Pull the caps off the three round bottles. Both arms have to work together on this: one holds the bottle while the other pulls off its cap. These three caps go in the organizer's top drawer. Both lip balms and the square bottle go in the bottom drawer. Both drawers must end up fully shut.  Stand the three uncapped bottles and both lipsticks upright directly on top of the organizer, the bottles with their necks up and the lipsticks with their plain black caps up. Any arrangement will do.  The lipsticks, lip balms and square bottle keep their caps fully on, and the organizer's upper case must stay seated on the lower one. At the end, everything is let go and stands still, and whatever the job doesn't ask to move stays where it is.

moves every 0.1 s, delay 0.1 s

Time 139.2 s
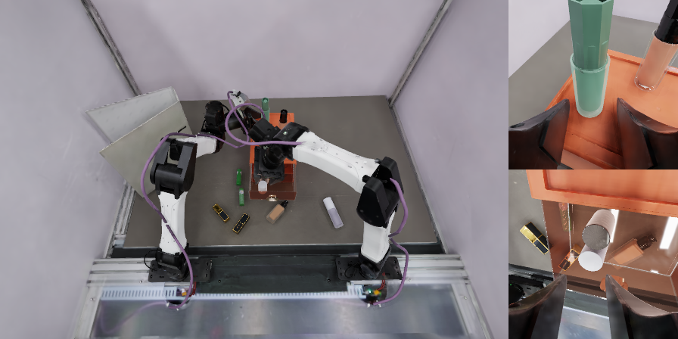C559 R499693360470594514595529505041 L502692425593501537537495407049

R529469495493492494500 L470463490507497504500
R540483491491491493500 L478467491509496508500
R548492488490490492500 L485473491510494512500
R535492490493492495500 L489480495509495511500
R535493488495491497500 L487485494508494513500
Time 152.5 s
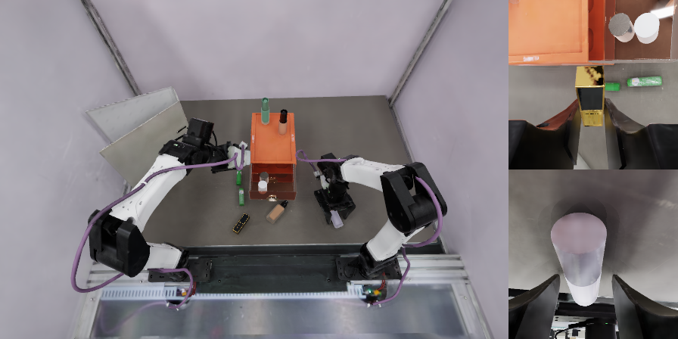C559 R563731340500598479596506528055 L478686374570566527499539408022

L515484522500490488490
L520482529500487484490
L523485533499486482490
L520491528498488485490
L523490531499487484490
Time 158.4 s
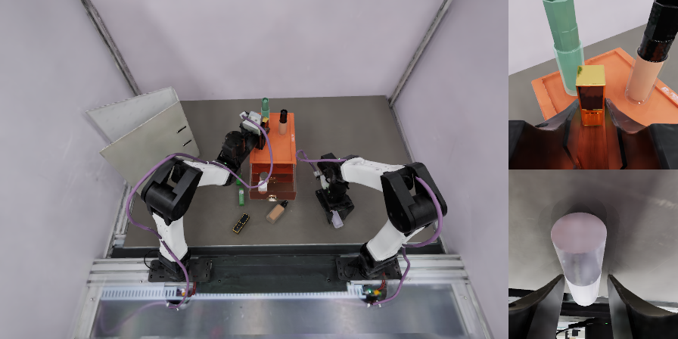C559 R563731340500598479596506528030 L500689415552499585585500448049

R500500500500500500471 L500491501
R500500500500500500471 L497490495501500500500
R500500500500500500470 L494489489499500501500
R499492501 L486483477
R499484503 L479472468500500499500
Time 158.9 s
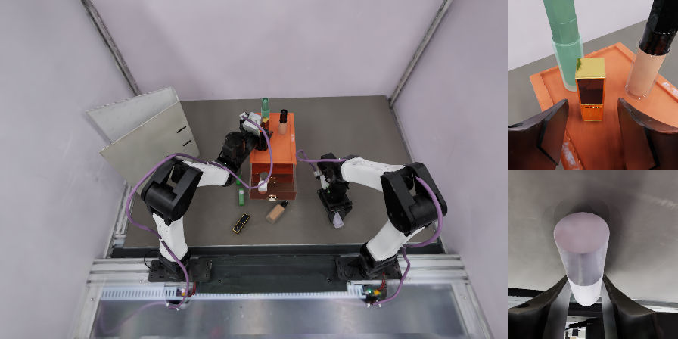C559 R563731340500598479596506528030 L500691414552503585585500448052

R499483503 L482464472503500497500
R499471507502499500490 L488463478496501494500
R500461510504497499490 L494471483488503493500
R501466508503497499490 L497484486487503495500
R506467508507492495490 L499481485484505494500
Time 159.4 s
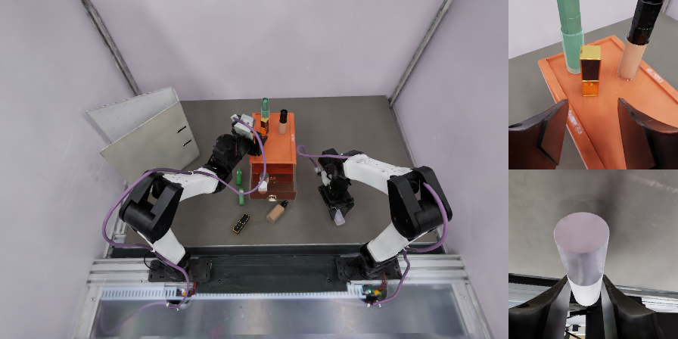C559 R562723341499598480596506529030 L495686404553508585585494448052

R513470506510487491490 L498476486482505492500
R515467508513483489490 L497473484478506491500
R515462513517481488490 L497468481477506489500
R513460517519481488490 L499471479476507489500
R511460519520481487490 L500476476474508489500
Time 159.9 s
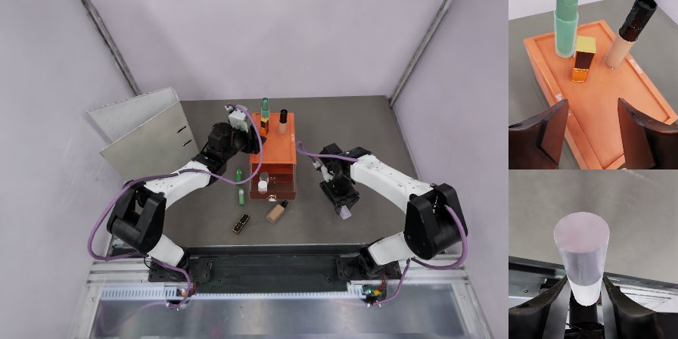C559 R564712342508600494590495544030 L494683399557525578582475448052

R506460519521482487490 L501480475473508489500
R502460520522483487490 L500480475473508489500
R495460521523485487490 L501478474474509488500
R490459522524486487490 L501477474474509488500
R483460523525487487490 L502478474474510488500
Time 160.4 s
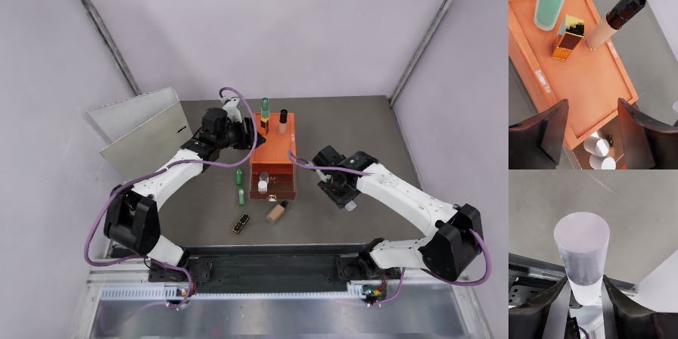C559 R562698345518596522573472562030 L494679392567542562573447457052

R477460523526489488490 L503481474474511488500
R471461522527492489490 L504486475474511488500
R467462522528494490490 L504490475473511489500
R475471520523498492490 L504490479479509491500
R473474520523499492490 L504487479481509491500
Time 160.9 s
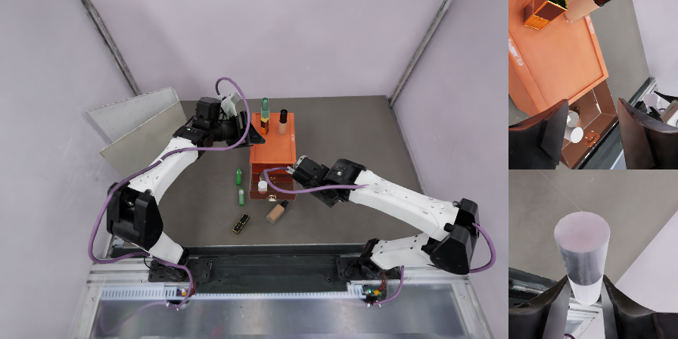C559 R549687348521585548556449566030 L496677385576550541563428471052

R470473519524499492490 L503484479482510490500
R469474518523499493490 L502483481485509490500
R463474517524498493490 L502484481484509490500
R464473517526498493490 L503484477482510490500
R468474516524499494490 L504483480484509490500
